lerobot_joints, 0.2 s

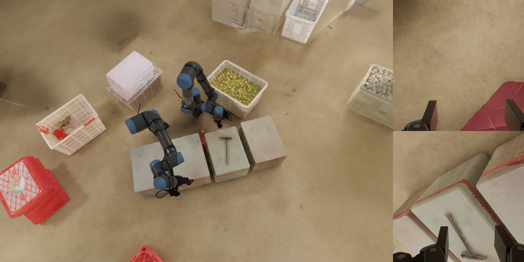R joints -109 -121 -57 -92 127 47, 709 -259 500, 6 60 -80, -78 -46 -41, 43. L joints -69 -94 -152 -27 94 -51, 296 276 126, -7 2 -100, 99 -10 -7, 62. Camera 1175 -363 2165, -41 19 -89, 54 84 -7
{"right_j1.pos": -109.0, "right_j2.pos": -120.7, "right_j3.pos": -57.0, "right_j4.pos": -91.6, "right_j5.pos": 127.0, "right_j6.pos": 46.8, "right_grip.pos": 49, "left_j1.pos": -69.0, "left_j2.pos": -94.1, "left_j3.pos": -151.7, "left_j4.pos": -26.9, "left_j5.pos": 93.5, "left_j6.pos": -50.8, "left_grip.pos": 71}

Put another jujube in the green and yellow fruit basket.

{"right_j1.pos": -109.0, "right_j2.pos": -120.7, "right_j3.pos": -57.0, "right_j4.pos": -91.6, "right_j5.pos": 127.0, "right_j6.pos": 46.8, "right_grip.pos": 49, "left_j1.pos": -78.9, "left_j2.pos": -106.0, "left_j3.pos": -157.5, "left_j4.pos": -14.6, "left_j5.pos": 90.0, "left_j6.pos": -50.8, "left_grip.pos": 71}
